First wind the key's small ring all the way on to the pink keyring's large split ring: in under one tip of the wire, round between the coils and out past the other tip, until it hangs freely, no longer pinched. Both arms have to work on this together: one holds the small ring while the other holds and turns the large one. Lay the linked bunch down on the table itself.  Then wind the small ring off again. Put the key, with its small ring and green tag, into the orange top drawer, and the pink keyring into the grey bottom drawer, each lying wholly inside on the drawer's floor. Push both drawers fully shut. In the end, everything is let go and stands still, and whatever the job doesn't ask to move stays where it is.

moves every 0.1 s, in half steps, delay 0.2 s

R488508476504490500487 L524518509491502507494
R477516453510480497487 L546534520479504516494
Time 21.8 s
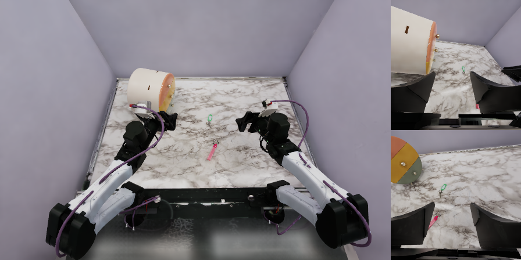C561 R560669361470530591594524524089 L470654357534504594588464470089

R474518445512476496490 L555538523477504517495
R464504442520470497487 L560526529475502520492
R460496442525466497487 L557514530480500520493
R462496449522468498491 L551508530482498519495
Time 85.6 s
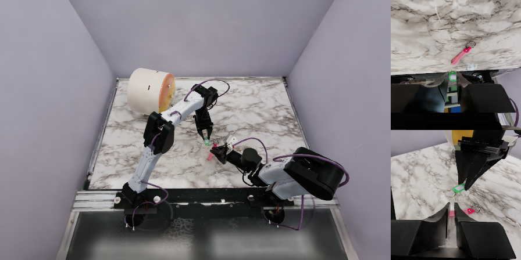C561 R521692332420512558559500581012 L515693347514597479599489513020

R488490510 L500488504532550517490
R490492509 L500488504532550517490
R495498507 L495490507527538514490
L496488511520524510490
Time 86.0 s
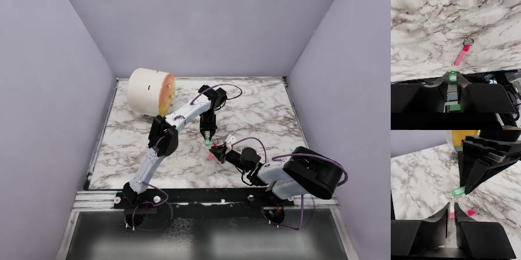C561 R519691333420511559559500581012 L517692346505599489599494490020

R500506500 L494486515517512506490
R501504498 L496484516514508503490
L496484516512506502490
L499484515512504502490
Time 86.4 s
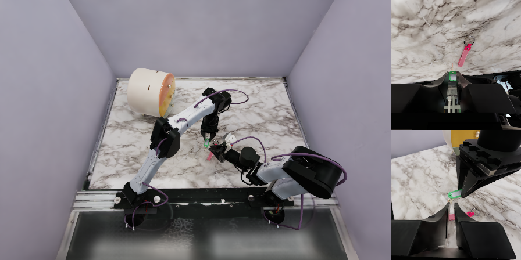C561 R519691334420511560560500580012 L517692345500600493598498478020

L499484513510502502490
L499490508506502502490
L498496499
hold
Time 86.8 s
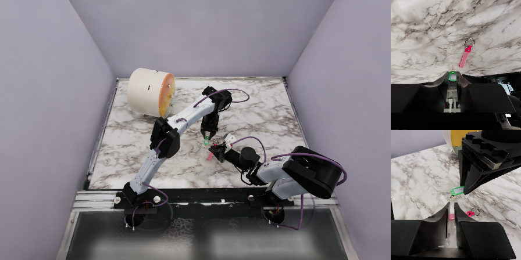C561 R519691334420512560560500580012 L517691347500600498597500476020

L500504496
L501504496
L501504496
L503504499
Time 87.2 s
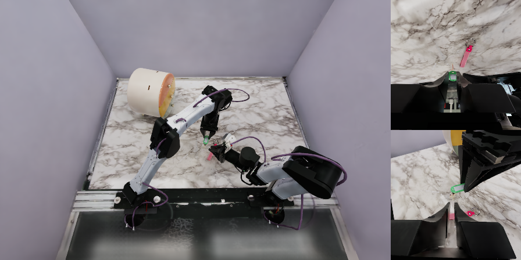C561 R519691334421512559560500580012 L516690347499600499597501476020

L503504499
L503504499
L503504499
hold
hold
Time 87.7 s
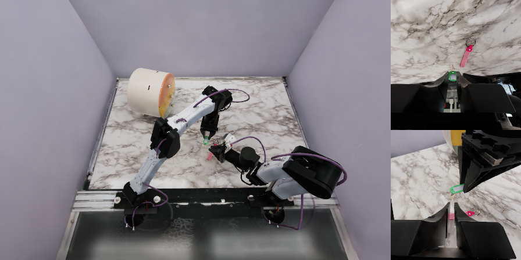C561 R519691334421512559560500580012 L516690347499600498597501476020

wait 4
R492498503
R486498510
R482498513
R482502514
R488512510
R489516507
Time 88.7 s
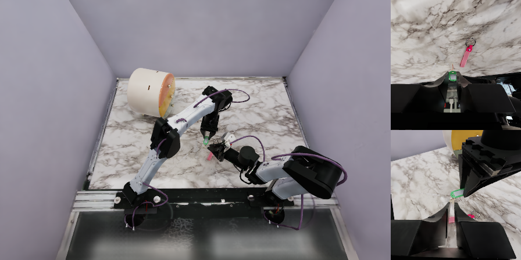C561 R517689335420510559560500580012 L516690347499600498597501476020

R491512507
R488510508
R489508513
R489510513
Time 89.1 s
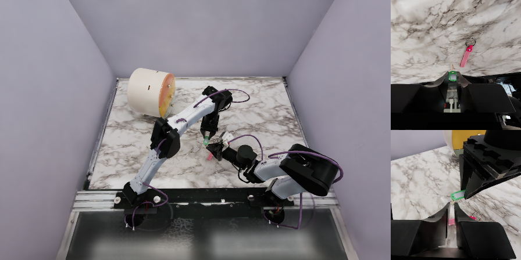C561 R516690336420511559559500581012 L516690347499600498597501476020

R489510511
R492508510
R495504507
R495502507
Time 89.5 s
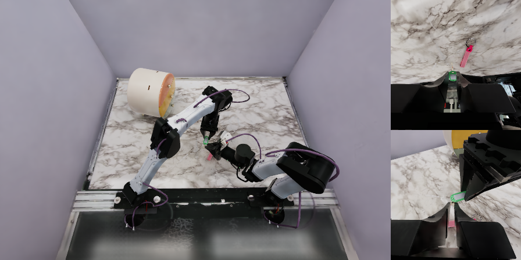C561 R514691337420512559559500581012 L516690347498600498597501475020

R496502505
R496502505
R496502505
R499498504
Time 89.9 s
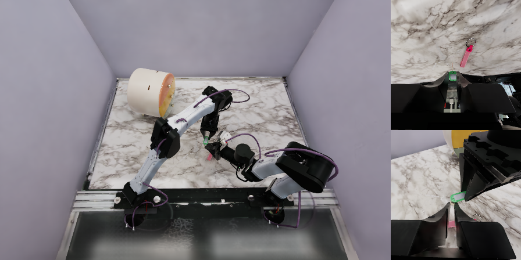C561 R514691337420512559559500581012 L516690347498600498597501475020

R500496504
R501496503
R501496503
R501494503
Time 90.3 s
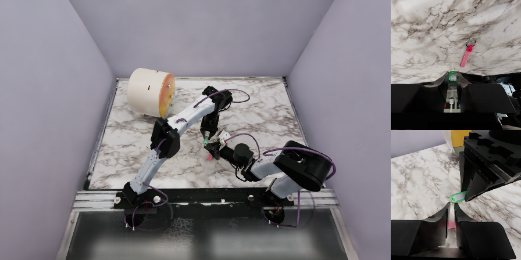C561 R514692337420513559559500580012 L516690347498600498597501475020

R501494503
R502494501
R502496501
R500496500
R502494501 L502500501501506498490
R502492501 L504500500501514498490
R502490501 L507500498500520500490
R500490500 L511498498501524498490
R501490498 L511498500501520498490
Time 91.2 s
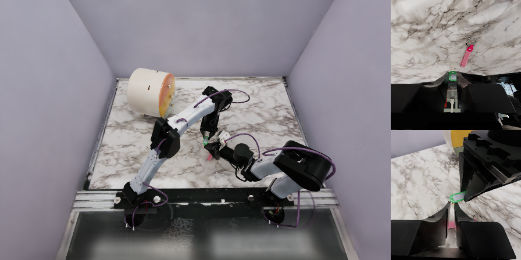C561 R514692337420513559560500580012 L516690347498600498596501473020

R501490498 L511496500503514497490
R499488497 L510492502503508497490
R500488500 L510492502503504497490
R500490500 L508492501
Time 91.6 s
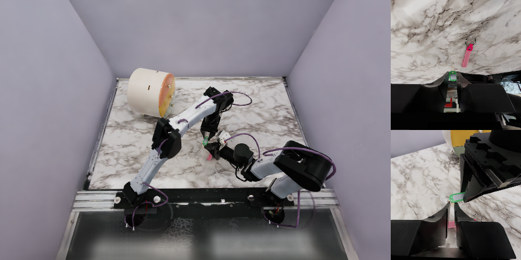C561 R514692337420513559560500580012 L516691347498600498594501466020

R500490500 L510492502
R498492499 L509494504
R498492499 L507494503
L506498500
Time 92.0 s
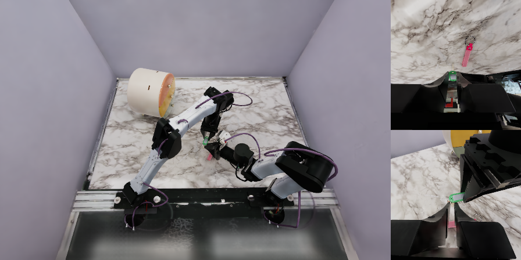C561 R514691337420513559560500580012 L516691346498600498594501465020

L504502500
L504504500
L504504500
L504504500
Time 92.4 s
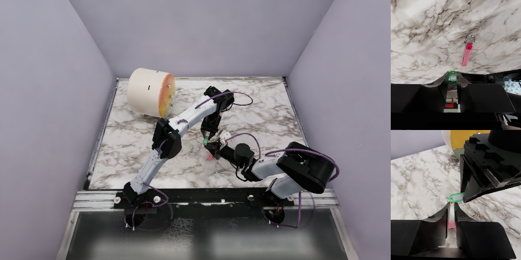C561 R514691337421512560560500580012 L516690346498600499593501464020

L504504500
L504502500
L504504500
L504504500
L504502500
R497500501 L504502500
R496500500 L504502501
R493500502 L504502501
R492500503
R490498503
R490498503
R491498501502500501495
R491498501502500501495
R491496501
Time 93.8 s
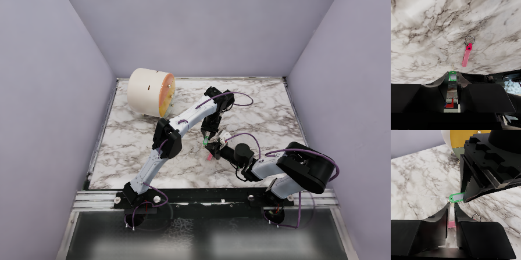C561 R514691337421513560560500580012 L517690347498600499593502464020

R489496500
R491494501
R491494501
R494492500 L503496499
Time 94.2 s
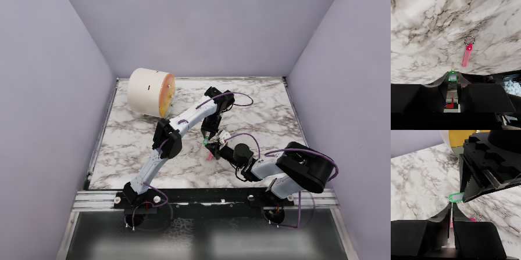C561 R514692338422513561561500579005 L517691347497600499593502464020

R494490500 L503496499
R496490500 L503496499
R496490500 L503496499
R496490500 L503496499
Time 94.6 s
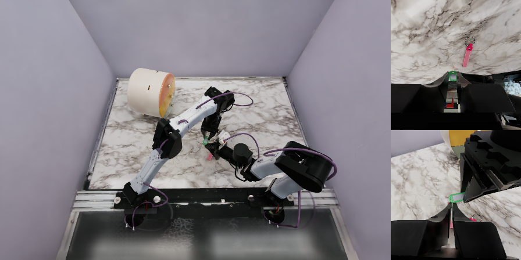C561 R514692338422514561561500579005 L516691347497600499593502464020

R496490500 L503496499
R496490500 L503496499
R497492501 L503496499
R497492501 L504496500
R497492501 L504498500
R497492501501498503495 L503498499
R497492501501498503495 L503496499
R497492501 L504498500
R497492501 L504498500
R499492502 L504498500
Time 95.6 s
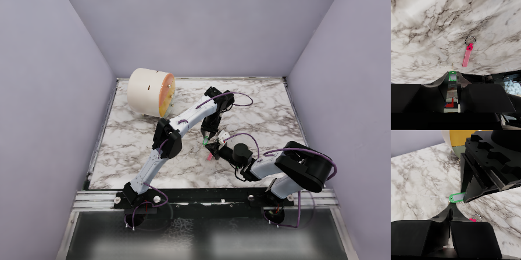C561 R513692337421514560561500579002 L516691346497600498593502464020

R497492501 L504498500
R497492501 L504498501
R497492501 L504498500
R498492499 L504498500
R500494500 L504498500
R500494500 L504498500
R500494500 L504498500
R500494500 L504498500
R500494500 L504498500
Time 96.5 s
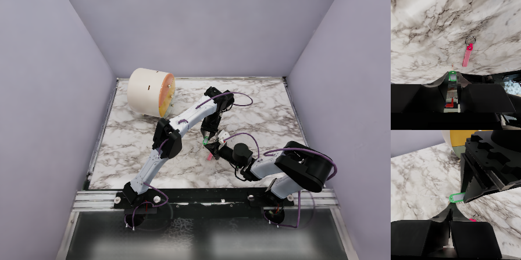C561 R513692338421514560560500580002 L516691347497600498593502464020

R500494500 L504498500
R500494500 L504498500
R500494500 L504498500
R500494500 L504498500
R500494500502500501514 L504498500
R500494500502500501507 L504498500
R500494500502500501506 L504498500
R502494505 L503498497
R502496505 L504498500
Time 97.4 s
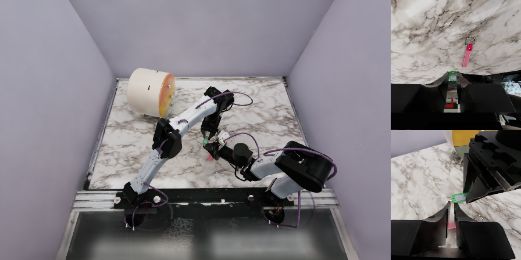C561 R513692337420514558559501581010 L516691347497600498593502465020

R502496505 L504498500
R502496505 L504498500
R500494504 L504498500
R497494501 L504498500
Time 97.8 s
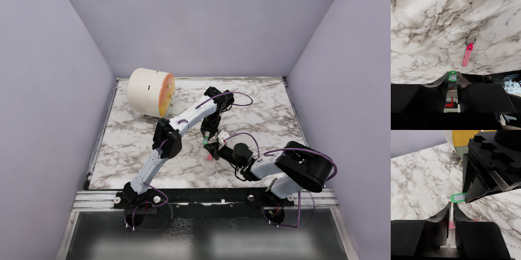C561 R513692337420514558559501581008 L516690347497600498593502465020

R497496501 L504500500
R497496501 L504500500
R497496501 L504500500
R497496501 L504500500
R497496501 L504500500
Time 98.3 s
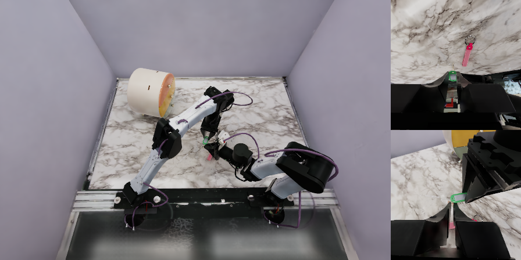C561 R513691337421514559560500580008 L516690347498600498593502465020

R497496501
R497496501 L504500500
R497498501 L504502500
R497498501 L504500500
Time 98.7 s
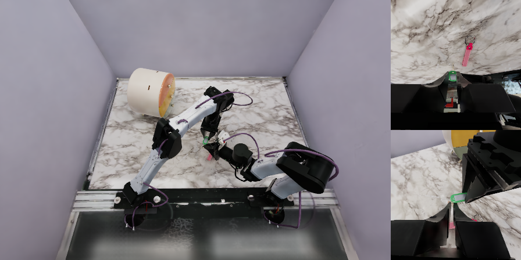C561 R513691337421514560560500580008 L516690346498600498594502465020

R497498501 L504502500
L504500500
L504500500
L504500500
L504502500
L504500500
R503498497 L504502500
R509498493 L504502500
R514498490 L504498500495502485490
R518498486 L505494498490502470490
R525496484 L503486497485500456490
R532496484500496500500 L503478499483502449490
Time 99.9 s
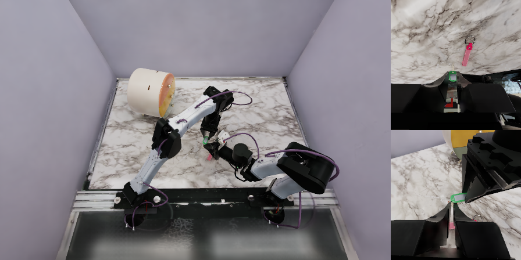C561 R513691337421513560560500580008 L516690347500600497594499466020

R542498486497492497500 L503478499485502449490
R551506485493486491500 L503482499485504449490
R557510485490480486500 L496486499488502453490
R557514485487478482505 L484488496486502458490
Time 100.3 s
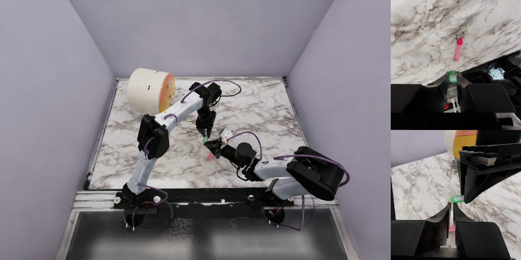C561 R514683337419507558558500581008 L516684346528596490592471473020

R554518486486476480505 L472492496488500463490
R550526487483474477500 L467492496488498465490
R545582477465470463500 L466476500493496463490
R534652468446476452500 L467464509502496473490
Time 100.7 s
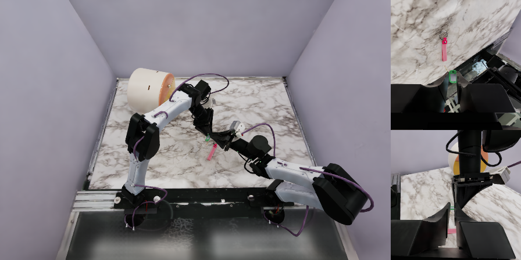C561 R520663339415490551552492585012 L518681345553583482581444481020

R520682465437482452500 L472466511508498484490
R513686464435490458500 L476480506510502497490
R518678470440496462500 L474496501507502505490
R520668476443500465500 L468506499505502510490
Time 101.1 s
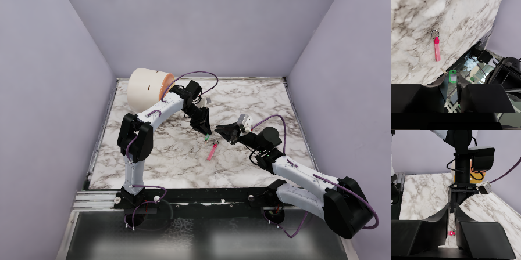C561 R523656340410491542543484589012 L517677346567572481570430485020

R521664478444502466500 L467506498504500512490
R519658477446502469500 L469506497504502512490
R519648479447502469500 L474506496504502512490
R524604481457496473500 L475494499501496496490
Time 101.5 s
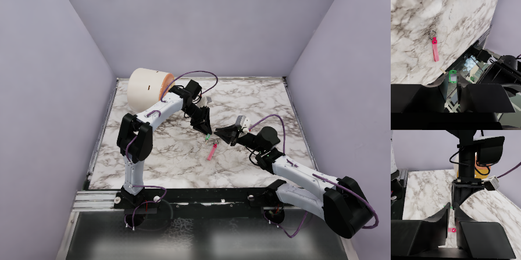C561 R522661338409496541541487590012 L517677346568571481569429485020

R520552486466488476500 L478482502498492478490
R515510489477480481500 L482468502493488461490
R501476485484474485500 L496452509495486447490
R492458482488470487500 L509444510495486440490
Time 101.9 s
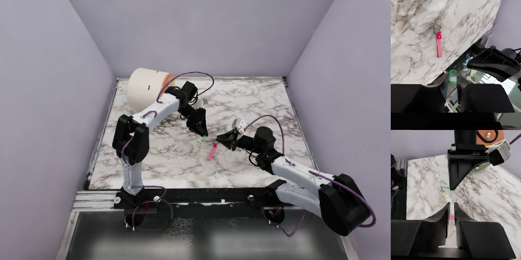C561 R525673338409512539539497592012 L512677344568571481570429487020

R491462477486470486500 L514438508494486438490
R492468476484470485500 L514434509494486436490
R494474476482470485500 L513426511501488434490
R494480476480470484500 L510420512508492434490
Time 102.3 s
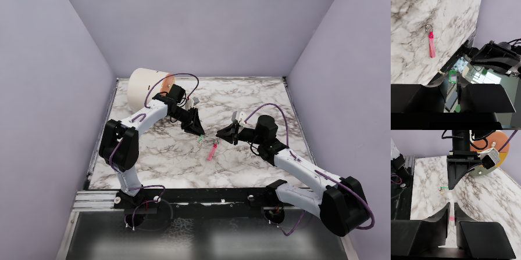C561 R524664339405514529529494596012 L509673343583554487554416495020

R495480474479472483500 L510414512520494437490
R495478473479472483500 L508410512529498440490
R496474471479472483500 L503408508538498446490
R498474471479470483500 L501406509544498451490
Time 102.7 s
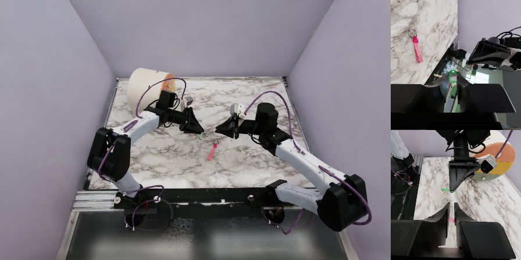C561 R522656340403518518517492598012 L508666343595531495531405498020

R499476470478470485500 L496408505551496457490
R500476466478470485500 L495412502555494463490
R502476462478470485500 L494416498557492474490
R502470462478470485500 L494420498560490484490
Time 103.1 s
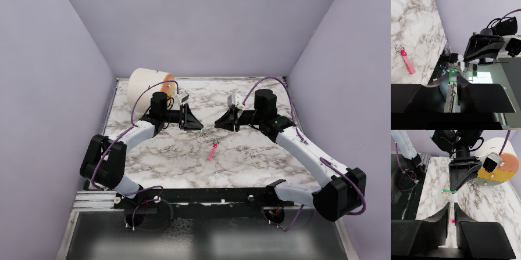C561 R520649341403522506505491599012 L507657344599512503512403481020

R502468460478470485500 L494428498559488492490
R504470456476470484500 L496440500560486499490
R503474452475472486500 L497452503557486502490
R503478448473472486500 L500460506555484506490
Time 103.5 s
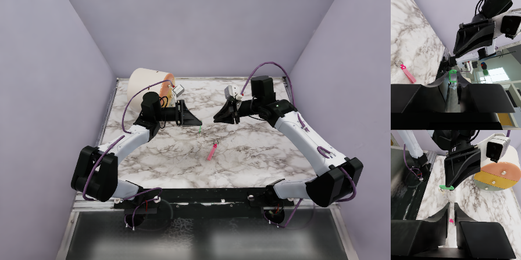C561 R519641342404527496493490599012 L506645340600502507505411456020

R500486444473476487500 L501460509555484508490
R498490444474480490500 L503456510557484509490
R495500440473484492500 L506454507557486507490
R492502441474488495500 L507454505558488509490
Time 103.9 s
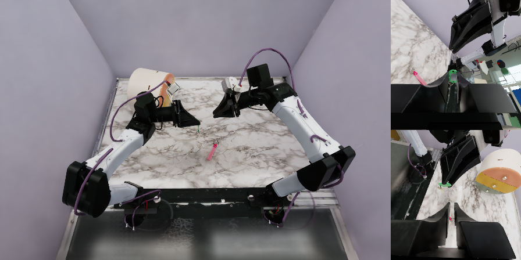C561 R518637344406532488484490598012 L503640338599502513510425435020

R489502449478490496500 L507460505558488509490
R487502455478492496500 L509458505558488511490
R492502459478494496500 L509468510544490508490
R491504462478496496500 L509472510544492508490
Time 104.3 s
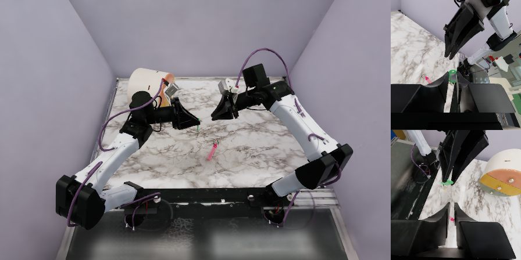C561 R516637341407533483480492598012 L503635336598502518516445418020

R492508465478498496500 L509478510544492508490
R495510464479498494500 L511480511536494505490
R493512463479498494500 L511476504543496506490
R493510463481498493500 L511478504547496507490
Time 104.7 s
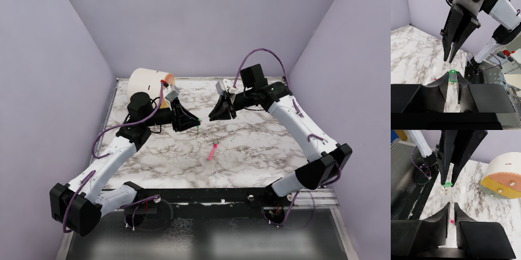C561 R514637340407532482478492597012 L503633334598503520520463409020

R496510464481498493500 L512482507538496506490
R496510464481500493500 L511482504541496505490
R496510466481500493500 L511486506545496506490
R498512465482500491500 L512488509536496505490
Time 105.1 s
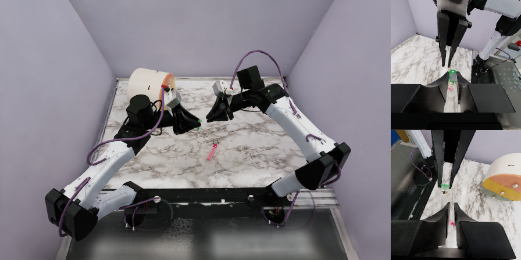C561 R511637339407531481477493597012 L504632332598503521521481404020

R503506465484500492500 L511494511525496503490
R508504469484500492500 L509500516512496502490
R510504468484500492500 L510502519504496501490
R510506468484500492500 L510502514
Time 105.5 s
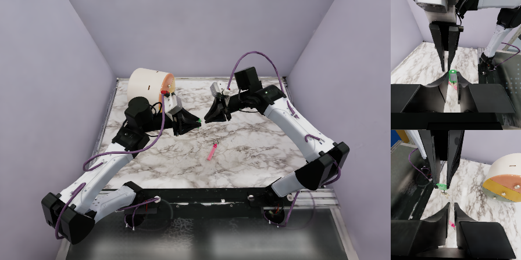C561 R510638339407531480477494597012 L504630331598501521521498402020

R510504468484500492500 L511502515
R510504468483500494500 L510500512
R511504472485500494500 L508500512
R510506478487500495500 L505494508
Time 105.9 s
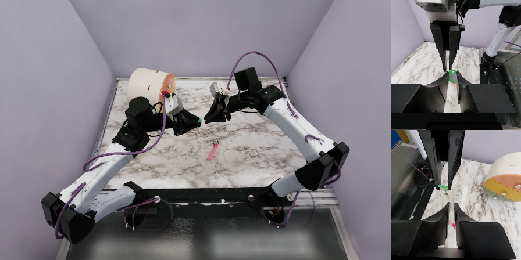C561 R509638338407531480478495597012 L504630332598502522522499402020

R508506486491500495500 L503488503
R503506493495500496500 L502484501
R501504496 L502486501
L500488500
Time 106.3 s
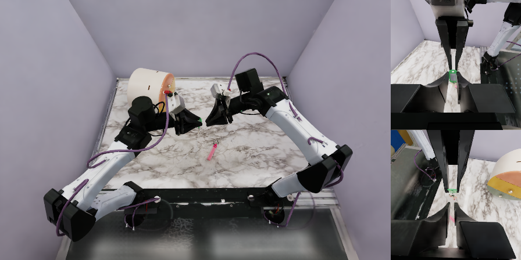C561 R511638335408532479478501598012 L505632333597503523523498403020

L501490498
R499500504 L501494498
R499500504
hold
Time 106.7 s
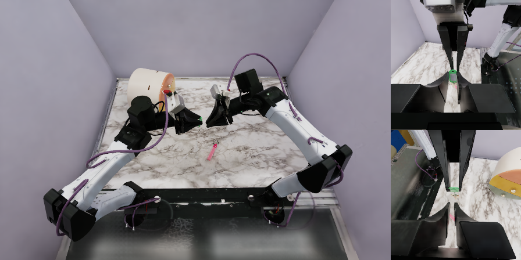C561 R511639334408533478478502597012 L505630333597502523523499403020

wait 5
R492498505
R485496507
R479500505
R477502504
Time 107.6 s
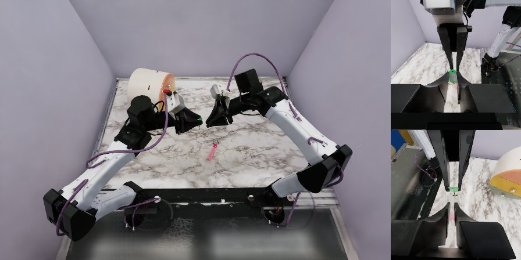C561 R511639334408533479478502598012 L505630333597501523523499403020

R483502506
R485506507
R486510508
R485512507
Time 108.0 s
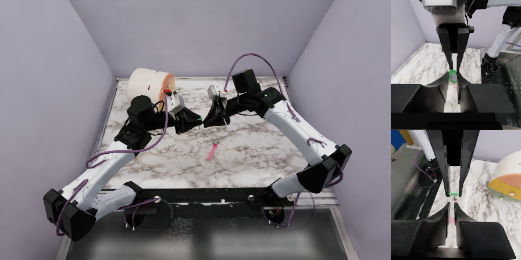C561 R508638334408533478477500597012 L505630333597501523523499403020

R483512504
R485510505
R485512505
R489510507
